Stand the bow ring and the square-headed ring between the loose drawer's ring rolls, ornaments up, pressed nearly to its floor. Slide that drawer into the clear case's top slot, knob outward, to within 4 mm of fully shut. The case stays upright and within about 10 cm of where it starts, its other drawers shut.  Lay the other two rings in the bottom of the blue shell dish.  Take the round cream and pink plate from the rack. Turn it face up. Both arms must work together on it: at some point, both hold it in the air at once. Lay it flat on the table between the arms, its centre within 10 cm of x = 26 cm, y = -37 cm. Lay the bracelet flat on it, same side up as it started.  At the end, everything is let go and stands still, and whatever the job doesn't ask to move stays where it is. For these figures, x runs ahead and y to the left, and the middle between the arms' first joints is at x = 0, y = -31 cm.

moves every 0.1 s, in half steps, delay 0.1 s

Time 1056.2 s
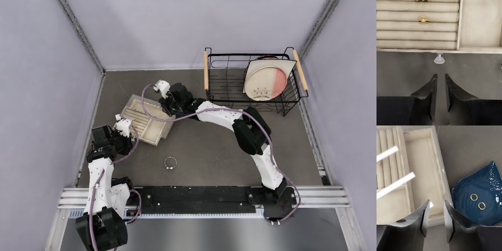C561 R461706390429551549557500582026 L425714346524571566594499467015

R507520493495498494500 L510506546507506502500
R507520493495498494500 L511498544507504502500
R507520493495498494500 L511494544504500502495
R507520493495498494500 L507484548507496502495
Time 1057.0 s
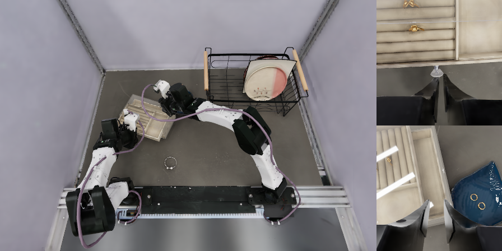C561 R461706390429551549557500582026 L430718355529572563592497462009

R507520493495498494500 L502482555511494503500
R507520493495498494500 L498482551510494502500
R507520493495498494500 L498482545510494502500
R507520493495498494500 L497482541508494503500
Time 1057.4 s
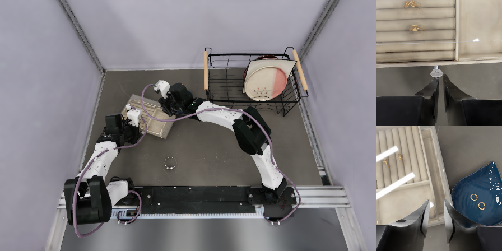C561 R461706390429551549557500582026 L432717361528571564592497462009

R507520493495498494500 L498484540508496503500
R507520493495498494500 L498484540508496503500
R507520493495498494500 L498486540508496503500
R507520493495498494500 L500486538508496503500
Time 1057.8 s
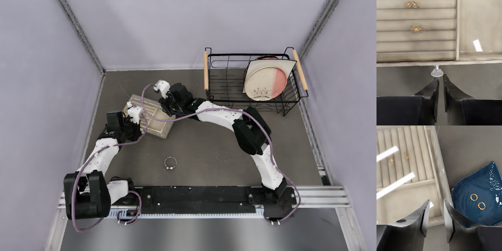C561 R461706390429551549557500582026 L433717364528571564593497462009

R507520493495498494500 L499486534508496503500
R507520493495498494500 L497486532508496503500
R507520493495498494500 L496486528508496503500
R507520493495498494500 L495488527508496503500
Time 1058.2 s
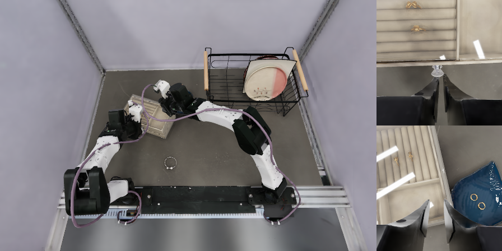C561 R461706390429551549557500582026 L433717366528571564593498463009

R507520493495498494500 L493488522508496503500
R507520493495498494500 L493488522508498503500
R507520493495498494500 L493488522507498502500
R507520493495498494500 L495488521507498502500
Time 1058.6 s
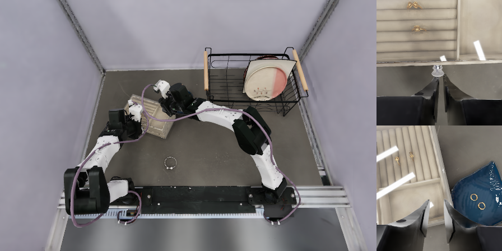C561 R461706390429551549557500582026 L433717366528571565593498463009

R507520493495498494500 L494488520506498503500
R507520493495498494500 L494490514506498503500
R507520493495498494500 L497494508
R507520493495498494500 L498494507
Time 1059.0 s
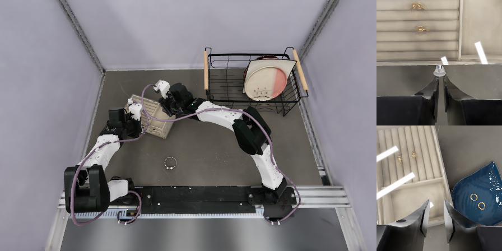C561 R461706390429551549557500582026 L433716368527570566593499464009

R507520493495498494500 L498494507
R507520493495498494500 L500494506
R507520493495498494500 L500494506
R507520493495498494500 L500494506
R507520493495498494500 L500494506
R507520493495498494500 L500494506
R507520493495498494500 L500494506
R507520493495498494500 L501496504
R506520492495498494500 L500498503
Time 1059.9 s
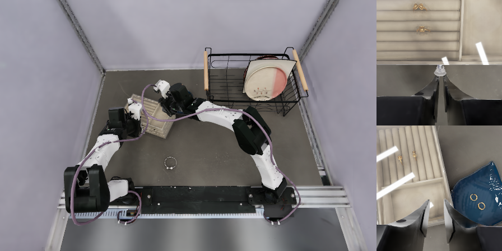C561 R461706390429551549557500582026 L433716368526570567593500464009

R507520493495498494500
R507520493495498494500
R507520493495498494500
R507520493495498494500
R507520493495498494500
R507520493495498494500
R507520493495498494500
R507520493495498494500
R507520493495498494500
R507518493495498494500 L499496496
R506514495495498494500 L495494488
R504504496495498494500 L487486471
R503492497495498494500 L482480454
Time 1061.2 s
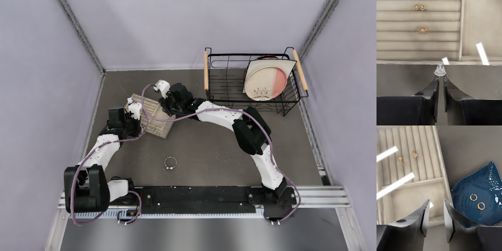C561 R461706391429551549557500582026 L432715368526569568593500464009

R510470499495498491500 L476476438496502501500
R514448501498498491500 L476490418486504499500
R531424504499498490500 L488520413473506498500
R545400510505496490500 L496536416469506496500
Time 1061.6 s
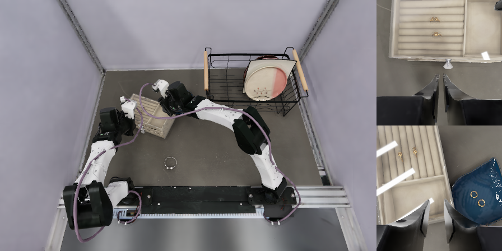C561 R463706390432557547557501582026 L428705367523561575594506466009

R540394514509496495500 L504542428469508496500
R553376522514496498500 L508540438470506495500
R563358529518496499500 L508540444473504495500
R550358527521496505500 L508536449475504493500
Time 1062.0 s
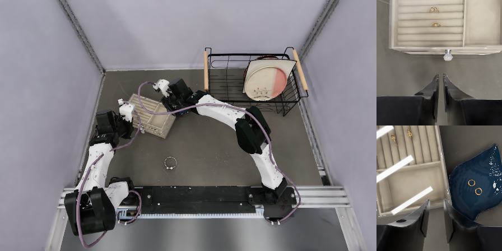C561 R469706389439567542556499583026 L427706363524564573593506464009

R530358524524496511500 L508536452476502495500
R526346522526494514500 L508534452476502495500
R513346520528494518495 L509534456478502496500
R505346523527494521495 L507530461480502496500
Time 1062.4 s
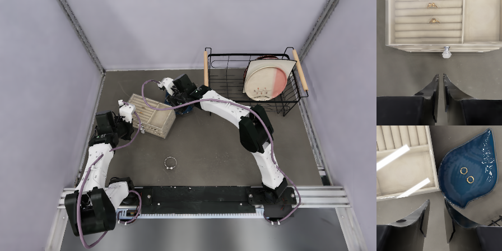C561 R476706390445573540555496583026 L427706362525565572593505464009

R498348524529496525500 L506528468483500497500
R492354524529496525500 L505524473486500497500
R491358522527496527500 L504520480489500497500
R491358522527496527500 L502516487493500498500
